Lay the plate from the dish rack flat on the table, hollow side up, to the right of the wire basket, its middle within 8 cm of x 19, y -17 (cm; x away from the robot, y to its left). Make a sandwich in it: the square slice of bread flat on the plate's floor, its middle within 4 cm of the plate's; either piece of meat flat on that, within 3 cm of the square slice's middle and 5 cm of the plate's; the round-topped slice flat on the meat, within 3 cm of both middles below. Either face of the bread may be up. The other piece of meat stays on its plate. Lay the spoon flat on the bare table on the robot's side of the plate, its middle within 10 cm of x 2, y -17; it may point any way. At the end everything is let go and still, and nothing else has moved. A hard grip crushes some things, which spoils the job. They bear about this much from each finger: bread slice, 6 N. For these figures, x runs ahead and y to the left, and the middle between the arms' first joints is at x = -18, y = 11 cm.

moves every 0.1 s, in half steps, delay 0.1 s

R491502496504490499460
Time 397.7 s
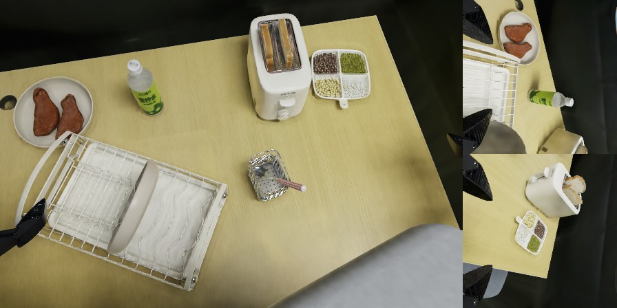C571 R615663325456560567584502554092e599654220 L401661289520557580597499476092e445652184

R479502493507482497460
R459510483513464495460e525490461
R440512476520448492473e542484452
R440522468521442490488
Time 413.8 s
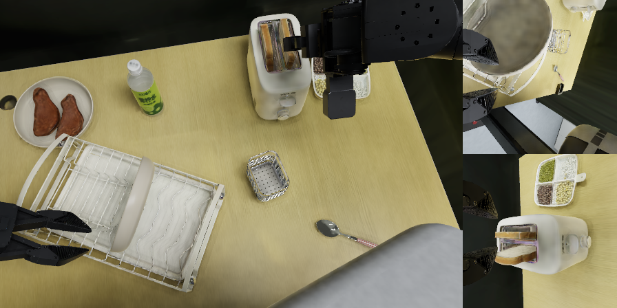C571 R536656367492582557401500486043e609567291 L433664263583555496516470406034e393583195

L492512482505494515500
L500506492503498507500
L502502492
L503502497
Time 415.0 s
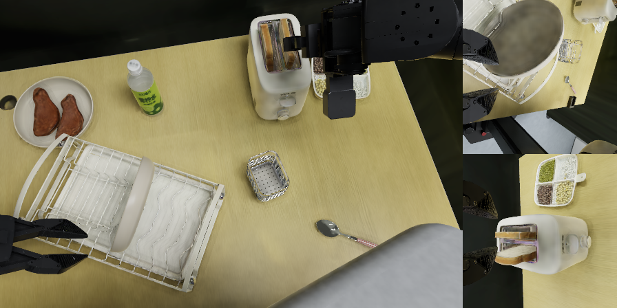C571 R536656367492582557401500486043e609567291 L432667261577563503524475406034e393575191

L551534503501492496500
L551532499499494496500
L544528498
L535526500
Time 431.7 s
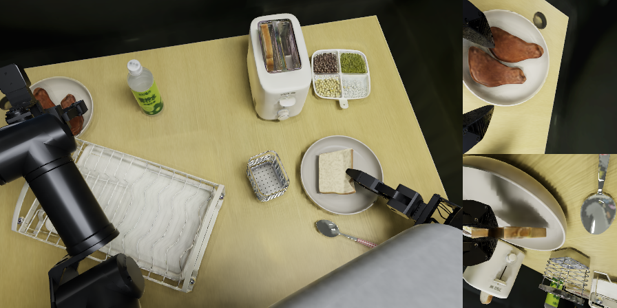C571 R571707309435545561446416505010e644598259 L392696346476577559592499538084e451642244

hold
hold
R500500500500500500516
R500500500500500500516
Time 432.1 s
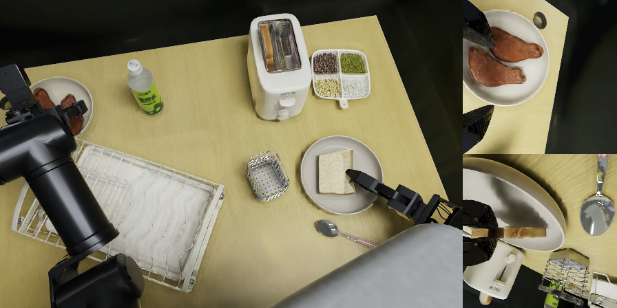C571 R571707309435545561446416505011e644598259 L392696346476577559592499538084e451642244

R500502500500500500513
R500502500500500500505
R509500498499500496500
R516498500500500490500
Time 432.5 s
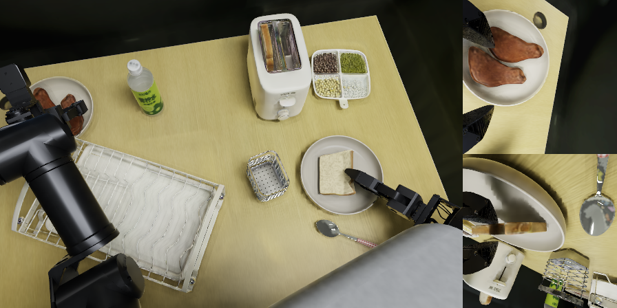C571 R571707309435546561445416505025e644598259 L392696346476577559592499538084e451642244

R535494500499502479500
R548494498498502471500
R551468499499502475500
R548444498500500482500
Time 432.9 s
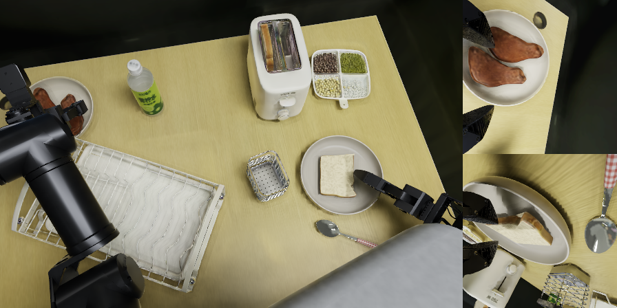C571 R578706308443557560433426506025e648594251 L392696346476577559592499538084e451642244

R541414507502502492500
R526430520504506499500
R530410531510506502500
R518426510
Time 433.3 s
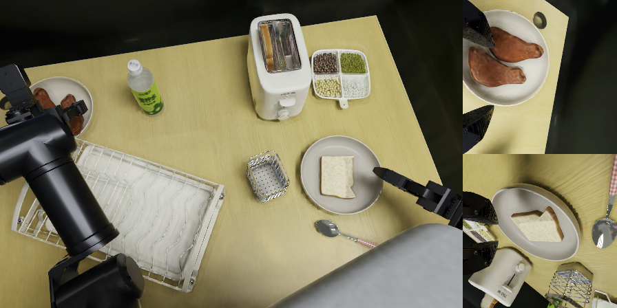C571 R584694307446560559429430506025e655591221 L392696346476577559592499538084e451642244

R525442508
R512472503
R506490501
hold
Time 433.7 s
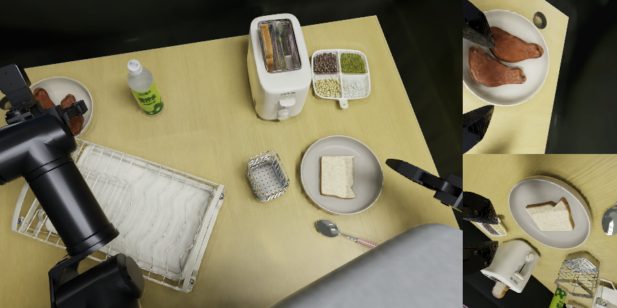C571 R587684308446559560429430505025e655590211 L392696346476577559592499538084e451642244

hold
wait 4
R491488512499500494519 L499506504502500500467
R482474527500498490519 L496510509502500500467
R456438558502494482514 L494524519500500500472
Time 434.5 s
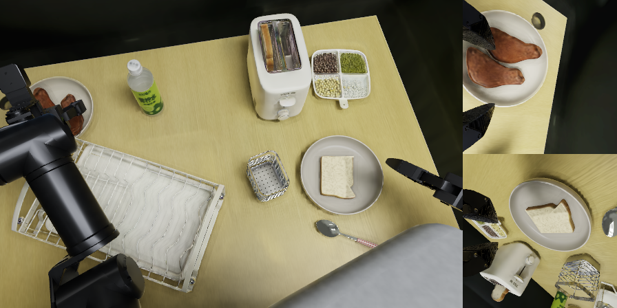C571 R587684309449561560427432507033e655589213 L391696347475576560592500538071e451641244

R440418583504492474505 L491532531502500500488e475486509
R418402600509488471500 L487538538e469480511
R414410599507488471500 L478542532502500502500
R404418597505486470500 L486540536
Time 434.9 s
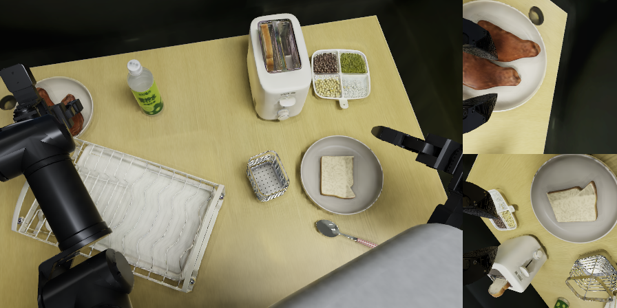C571 R576671324459571558415448503042e655587229 L388703353474575561592500538051e447638247

R400426596505488468500 L491542533
R394440595507488469500 L493538523
R389450594505488468500 L496534516e473468519
R383462590503490468500 L500534510e476470515
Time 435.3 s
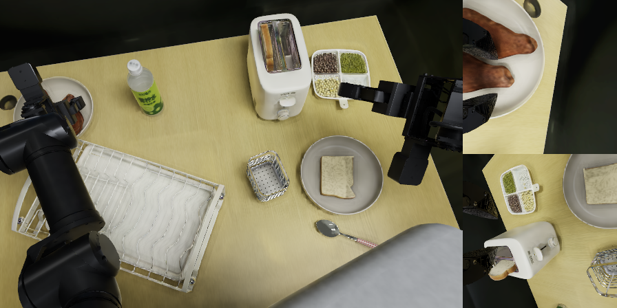C571 R557659342472578556405469496042e643579262 L386711359474574562592500538051e443631252

R376466593505490468500 L493532505
R376476587505490468500e335444612 L499522506
R378482585505490470500e326454588 L502514502
R412486564505492477500 L502506500500500498460e494486507
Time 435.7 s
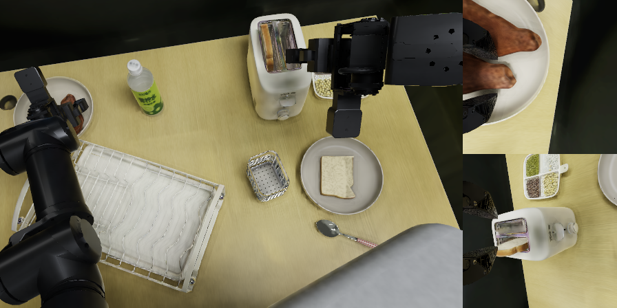C571 R533654359486582556401491489042e616569287 L386716360474574562592500538051e438624256

R445490545504496484500 L502504500500500498460e498498500
R477496521501500494500 L500502500500500500460
R490496508 L503504497498500500469e503512495
L503502497500500500469e506516491
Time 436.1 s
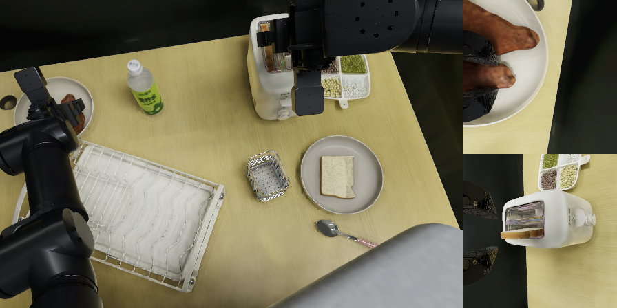C571 R523652367492582557401500487042e598566294 L385716361475574562592500538032e437621258

L501502496500502500469e506516491
L504494501e507522487
L506484501
L502454500
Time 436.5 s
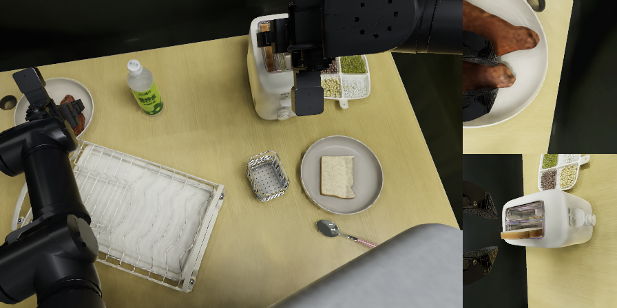C571 R523652367492582557401500487042e598566294 L385716360475575562592499538031e438624256

L502428502
L500394502
L501378496
L500400498
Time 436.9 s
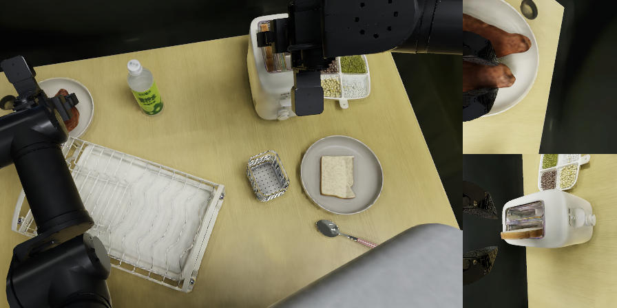C571 R523652367492582557401500487042e598566294 L386703359476576561593500538031e440631251

L500428500
L501470496e490504490
L500484498e490502492
L493494494
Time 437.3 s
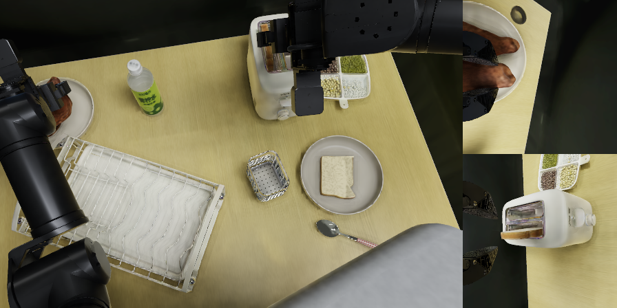C571 R523652367492582557401500487042e598566294 L387692359476574562593499538031e440633249

L495494495
L497494497
L497492497
L498496498
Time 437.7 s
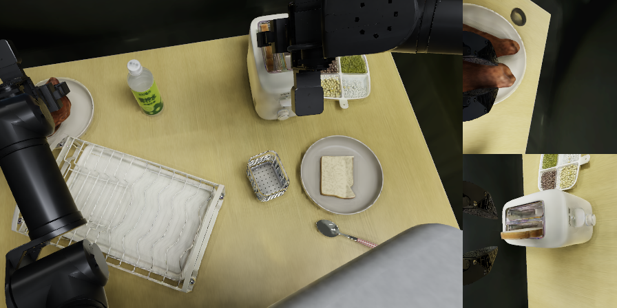C571 R523652367492582557401500487042e598566294 L387691359475574562593499538031e439633249

hold
hold
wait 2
L513488489500506500490
L523476479502510500490
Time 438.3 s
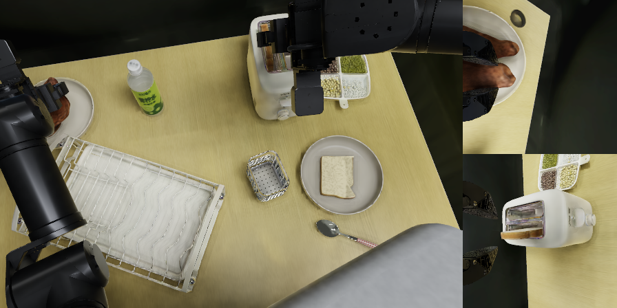C571 R523652367492582557401500487042e598566294 L387691358476574562593499537030e439634247

L549450458505522503490
L573434439508532502490
L587430433509536504490
L595434435509536504490
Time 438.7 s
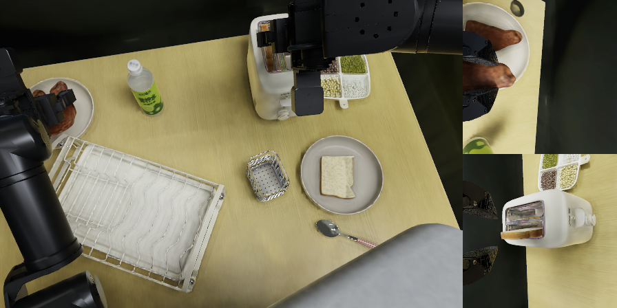C571 R523652367492582557401500487042e598566294 L399680349487572568598498521030e437641236

L610448441507536504490
L615456446507534504490
L625470454506532501490
L630478462504530501490
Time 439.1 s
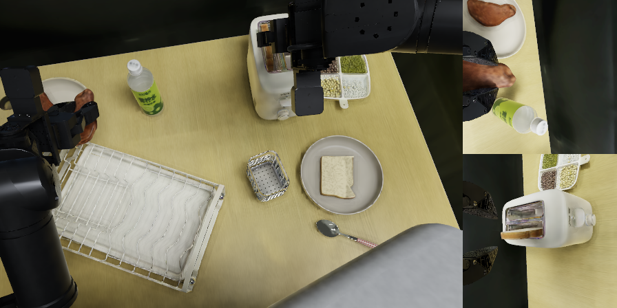C571 R523652367492582557401500487042e598566294 L421670338503568573600499497030e435646222

L640488468504528501490
L647494474504528499490
L655500476502528498490
L653500477502526498490
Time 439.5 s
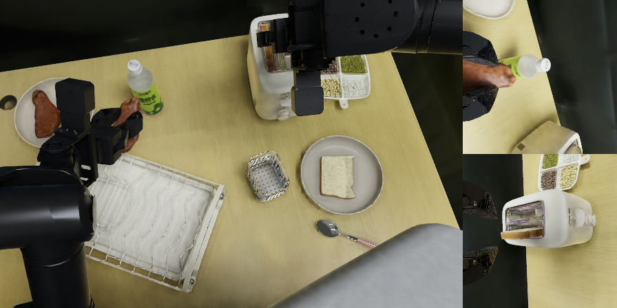C571 R523652367492582557401500487042e598566294 L448668331517566573597500477030e439650216

L655500478502526498490
L655502478502526498490
L655504478502526498490
L655506476502526498490
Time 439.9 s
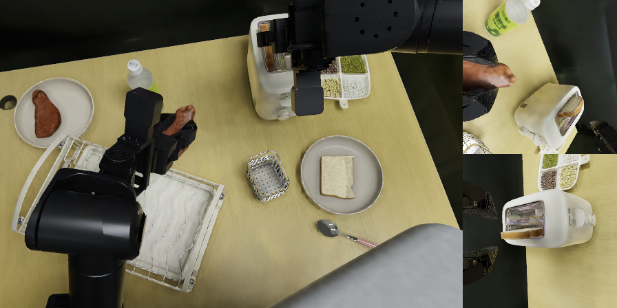C571 R523652367492582557401500487042e598566294 L477668327530565570592500461030e446652216

L653510475500524500490
L653512477500524500490
L653514477500524500490
L651518477498522502490
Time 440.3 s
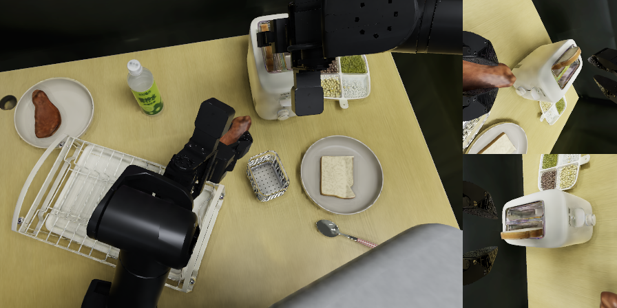C571 R523652367492582557401500487042e598566294 L507670323541564565585500447030e455654219

L651522477498520502490
L653524477498520502490
L651530475497520503490
L651528477497520503490e550486540
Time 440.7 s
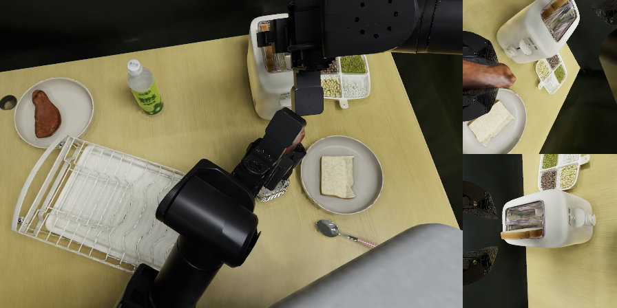C571 R523652367492582557401500487042e598566294 L536675318548566558577500436030e466654224

L649530476495520503490e520474568
L639530482497518503490
L610544494499514504490
L592558494499512506490
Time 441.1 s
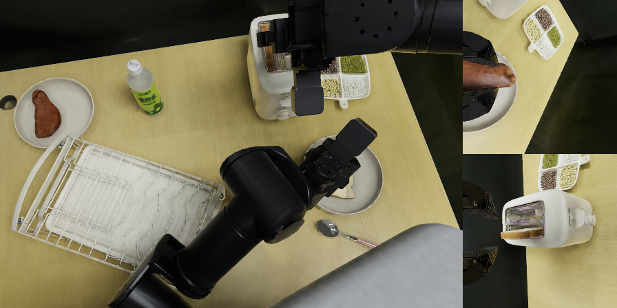C571 R523652367492582557401500487042e598566294 L565681314555568550568499427030e471649236

L558580499499508506490e496466552
L529590507501504506490
L511600507
L509600506
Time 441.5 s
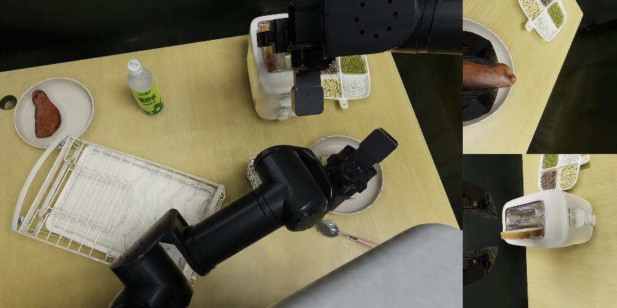C571 R523652367492582557401500487042e598566294 L577695314556569547565499424030e471643245

L503578505
L496556501
L498530502
L498520500
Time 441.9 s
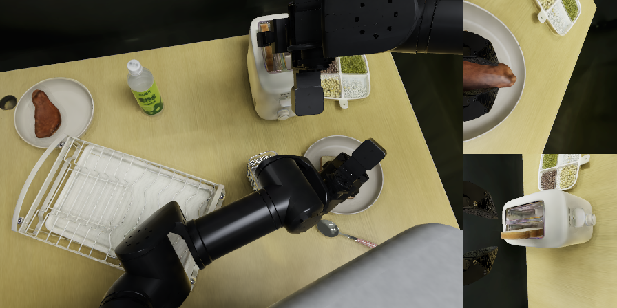C571 R523652367492582557401500487042e598566294 L578709315555569546565499424030e471641249

L498510502
L498504502
hold
hold
